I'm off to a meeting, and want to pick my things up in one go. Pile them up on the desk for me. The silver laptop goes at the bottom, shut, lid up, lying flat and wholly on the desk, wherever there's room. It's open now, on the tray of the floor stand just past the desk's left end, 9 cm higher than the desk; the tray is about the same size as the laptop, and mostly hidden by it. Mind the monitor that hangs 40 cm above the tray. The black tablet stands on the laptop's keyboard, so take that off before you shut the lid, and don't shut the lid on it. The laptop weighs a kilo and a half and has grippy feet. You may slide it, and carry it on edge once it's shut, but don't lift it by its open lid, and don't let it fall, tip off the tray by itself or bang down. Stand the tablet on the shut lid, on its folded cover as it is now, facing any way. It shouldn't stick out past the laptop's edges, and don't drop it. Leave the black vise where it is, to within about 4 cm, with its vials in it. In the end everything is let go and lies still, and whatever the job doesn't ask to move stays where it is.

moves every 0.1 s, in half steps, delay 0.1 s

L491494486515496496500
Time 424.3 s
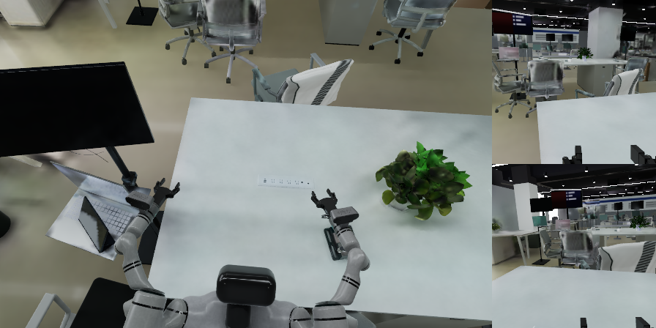C556 R586772400479525594598503521065e577763277 L426772409531527591595498468065e424763288

L484488474530494493500
L476496465533490486500
L477492467534490485500e527510467
L475492458533488486500e526506468
L465494448530484486500
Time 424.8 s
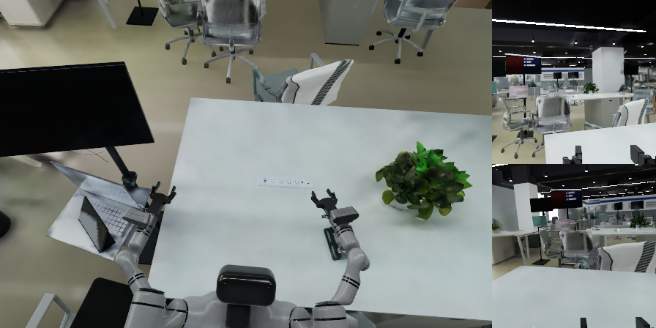C556 R586772400479525594598503521065e577763277 L421769402526499597596503474064e431765280

L463498443518482490500
L466504440505480493500
L458508436500476497500
L464512457500484497500
L465512458493484498500
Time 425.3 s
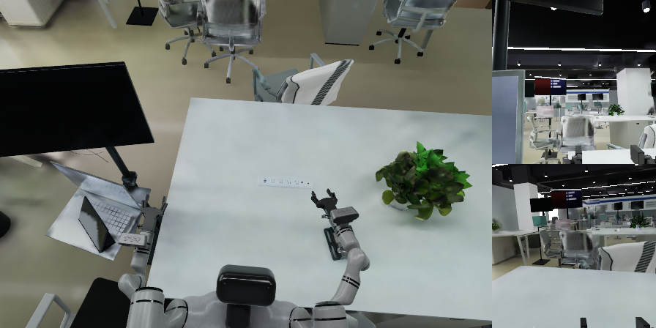C556 R586772400479525594598503521065e577763277 L413769389510486599600501490064e436765266

L467510447486480502500e507482424
L460516445486478502500
L455520443483476501500
L460518440481476503500
L466516450484480503500
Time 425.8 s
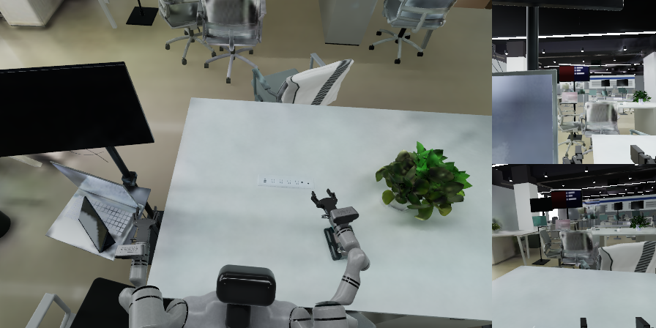C556 R586772400479525594598503521065e577763277 L405771376493497600600502507064e439761251

L465516451481478505500
L465514448478474508500e512468446
L460516445478468511500
L465514448478468511500
L469510453479470512500e504478471
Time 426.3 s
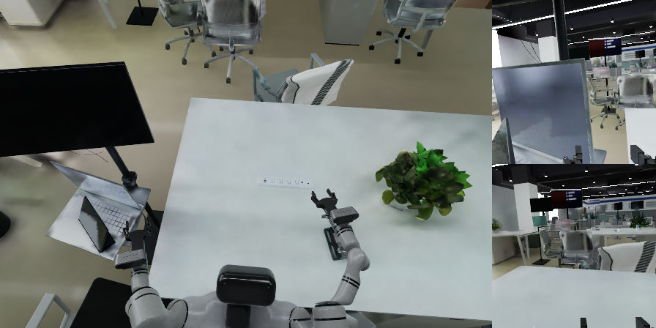C556 R586772400479525594598503521065e577763277 L397774364470513594595510529064e443755239

L469510456479470515500
L472508461479470515500
L475506464479470512500
L475506464481470511500
L479504465483472511500e488518523
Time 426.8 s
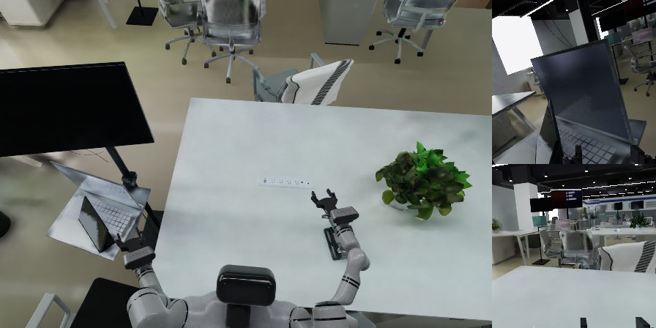C556 R586772400479525594598503521065e577763277 L390776353443525578581530550064e445753237

L481500471483474514500e473522527
L484498477485478513500
L490500485489484509500
L495500491495490504500e474512519
L496500493495492504500e474510519
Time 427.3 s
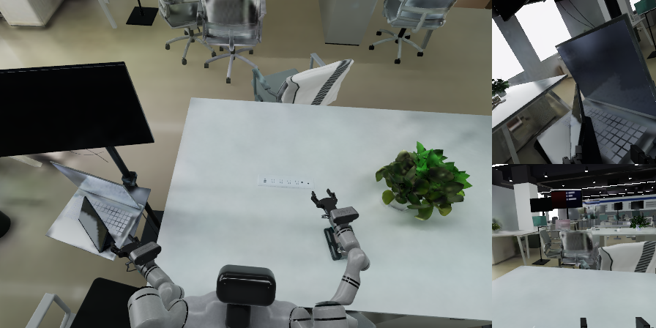C556 R586772400479525594598503521065e577763277 L385777346426528562567544560064e442757243

L494498492494492505500
L495500491494490505500
L493500488494490505500e488512526
L494500489494490505500e481512527
L495498494494494505500
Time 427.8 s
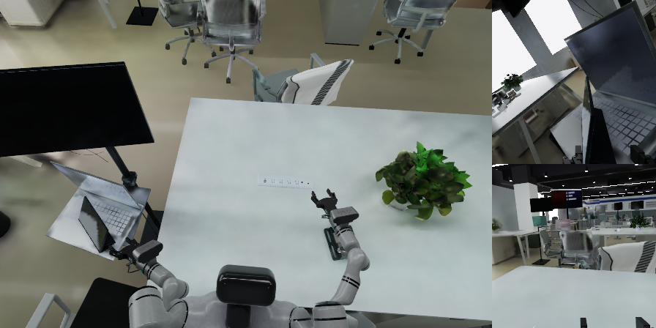C556 R586772400479525594598503521065e577763277 L383777343420528553559551563064e439760248

hold
Le489502506
Le489502506
hold
hold
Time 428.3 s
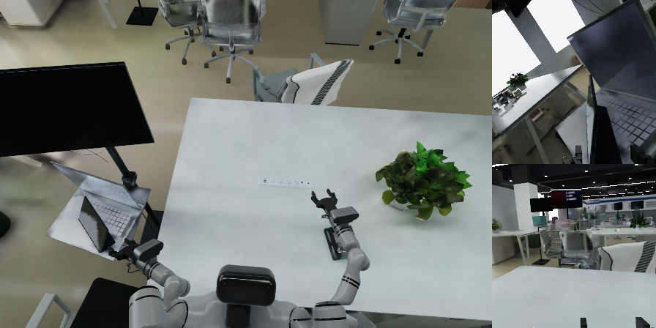C556 R586772400479525594598503521065e577763277 L383777342419528551557553563064e436761250

hold
L474504516500504500489
L449508529500508500489
L455504524500506503493
L462502529500506503489e424490521
L462504532500506500490e415486526
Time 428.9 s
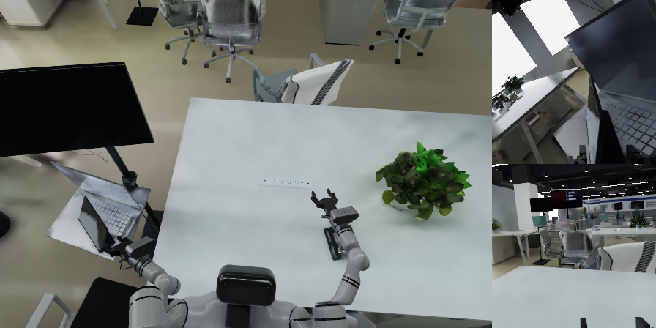C556 R586772400479525594598503521065e577763277 L375779347421528554560553561052e429760251

L459496529498506504494
L476498518
L483500517500502500491
L483500517500502500491
L484498516501502502494
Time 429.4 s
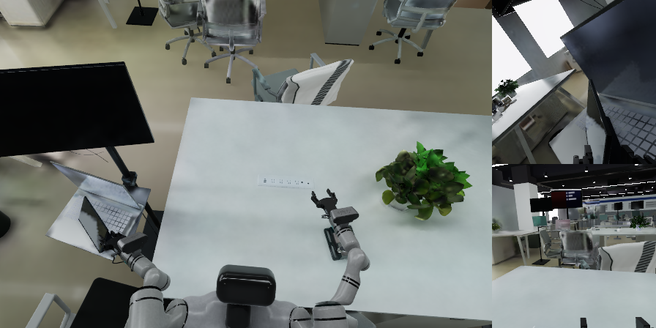C556 R586772400479525594598503521065e577763277 L368779353422528557562553558039e417758256

L487500513e477494516
L489500512e477494516
L489498512
L489498512
L489498512
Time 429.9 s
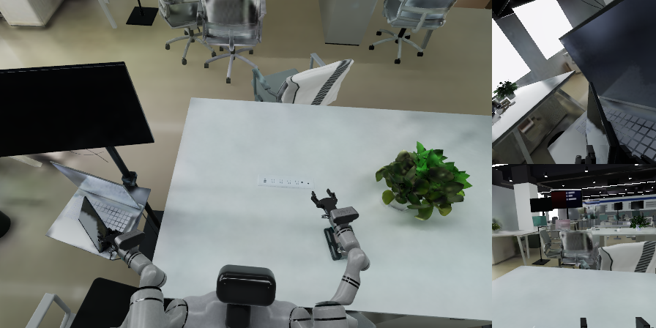C556 R586772400479525594598503521065e577763277 L365779356423527557562553558036e413757258

L494500508
L497500503
hold
hold
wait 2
L497498500500500500464
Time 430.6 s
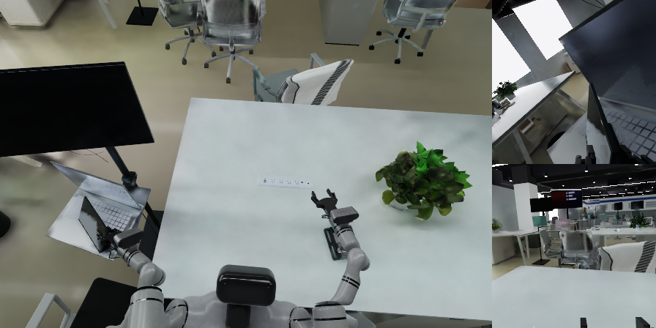C556 R586772400479525594598503521065e577763277 L364779357423527557562553558036e412757260

L497498500500500500464
L500500500500500500478
L500500500500500500493
L500500500500500500493
L500500500500500500493
L514474488500502500493
L528450477500504500493
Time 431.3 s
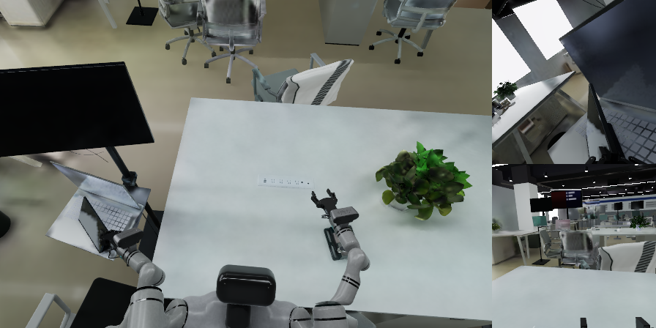C556 R586772400479525594598503521065e577763277 L365779357423528558562553557007e412756258

L543460470504510505493
L552484465504514507493
L557494463502516506493
L530488477502508506493
L530490477502508506493
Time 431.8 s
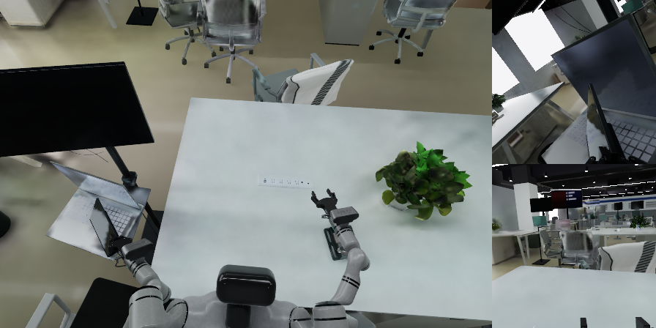C556 R586772400479525594598503521065e577763277 L378774350429525566567553551007e415752246

L549488472504514507493
L560492466504518507493
L529488476504510507493
L533492483502512509493e513476466
L554490481504518507493e511468460
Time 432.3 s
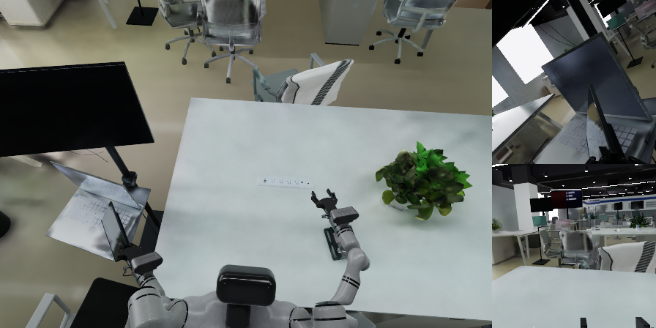C556 R586772400479525594598503521065e577763277 L389773344437521574571554545007e418746236

L567494478501522507493
L562492487502526509493
L567492499501530507493
L551492502499524506493
L549492512501526504493
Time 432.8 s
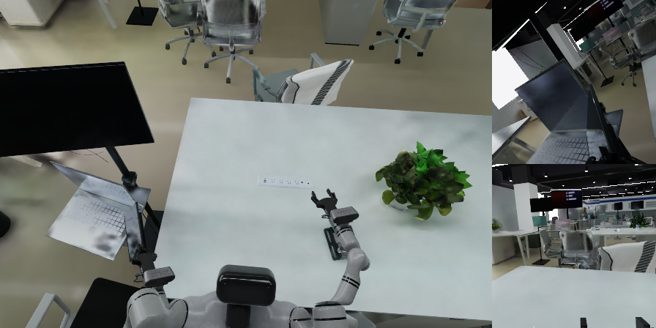C556 R586772400479525594598503521065e577763277 L407773341454519587578555529007e416738230

L559494521501532504493
L544492518501524504493e481486503
L536494527500520503493e484496508
L543498539500526503493
L542496538501524502493
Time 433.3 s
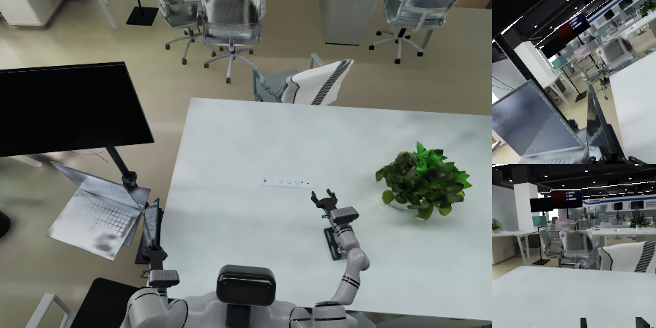C556 R586772400479525594598503521065e577763277 L419774346475520595582556510007e410735232

L528500547500516503493
L524504560498514501493
L531502568500514497493
L520498543502508499493
L510502544
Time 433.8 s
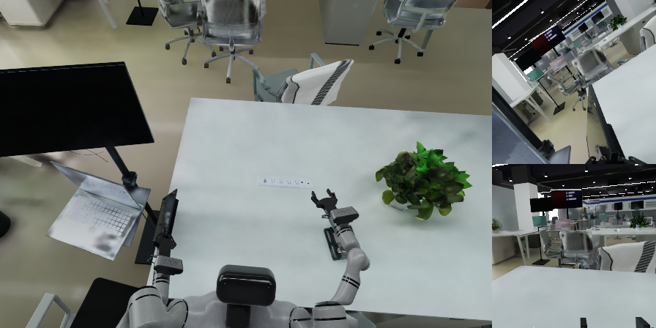C556 R586772400479525594598503521065e577763277 L427777359489522597582557497007e405741241

L504508561
L507506575502502499493e511546551
L508500548e509526529
L506502545
L504510561500500500493
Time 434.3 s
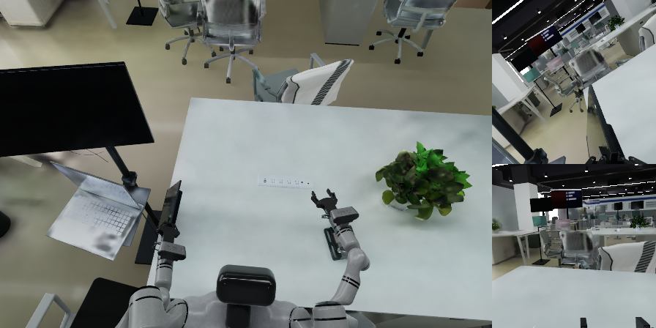C556 R586772400479525594598503521065e577763277 L428781372490523597582556495007e406749251

L503506573
L506498547
L507500546500500500493
L504508561
L503506573502498499493
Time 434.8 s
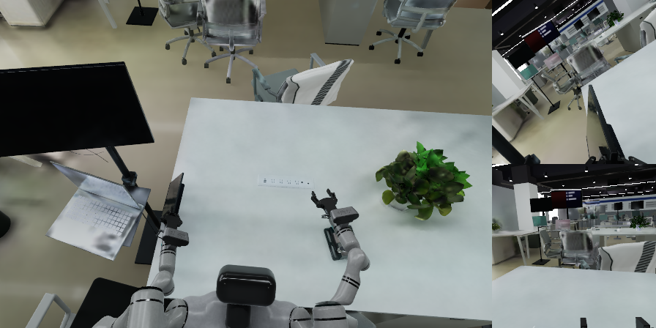C556 R586772400479525594598503521065e577763277 L428785385489525596582556495007e406754264

L507500546
L508500548
L503508563500500500493
L506506573
L511498548
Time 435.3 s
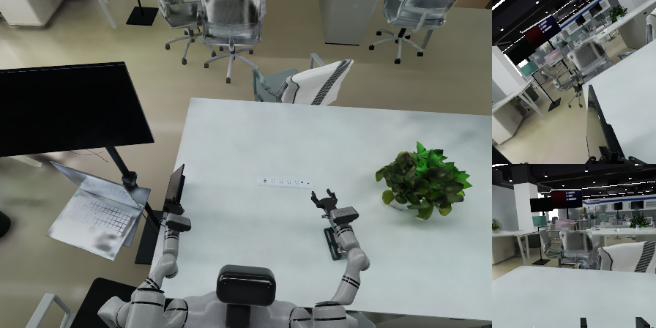C556 R586772400479525594598503521065e577763277 L428789400488526596583556495007e408757279

L510500546500500500493
L504508561
L506506573500500500493
L510498546
L511498545e524502535
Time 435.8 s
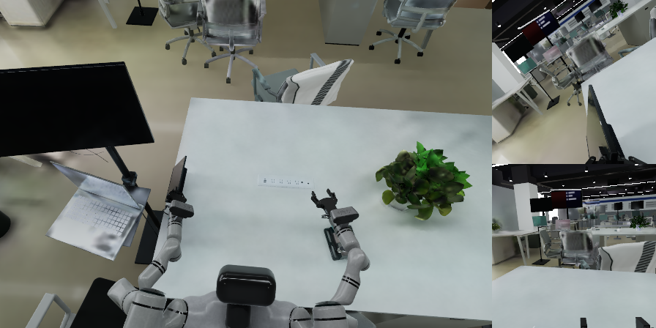C556 R586772400479525594598503521065e577763277 L428792414487528595583556495007e412757292

L507510562500500500493e532500548
L508508569
L516496547
L513504534501502502493
L507520530
